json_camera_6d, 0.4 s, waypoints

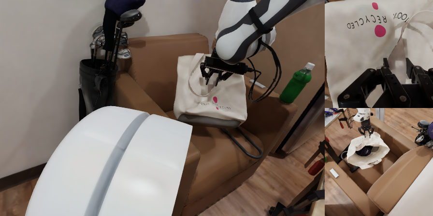R 216 -112 805, -4 60 80, -98 -17 8, 34. Camera 482, 9 -79 -60
{"arm": {"position": [0.216, -0.112, 0.805], "rotation": [-0.185, 0.780, -0.597, -0.982, -0.172, 0.079], "gripper": 0.034}}

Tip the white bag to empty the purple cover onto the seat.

{"arm": {"position": [0.232, -0.157, 0.754], "rotation": [-0.520, 0.449, -0.726, -0.822, -0.495, 0.283], "gripper": 0.000}}
